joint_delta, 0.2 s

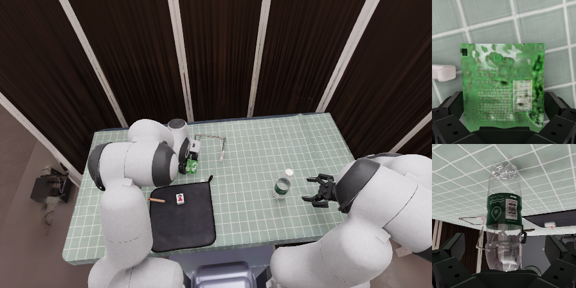R joints -13 3 -35 -152 59 107 -20, 338 -355 146, 38 78 -50, -90 44 1, 85. L joints -5 30 -2 -124 2 152 46, 548 179 8, -3 0 -100, -99 17 3, 85. Camera -85 20 1101, 57 0 -82, -2 -100 -2

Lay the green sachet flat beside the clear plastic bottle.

R500500500500500500500499 L505476498464497491504500
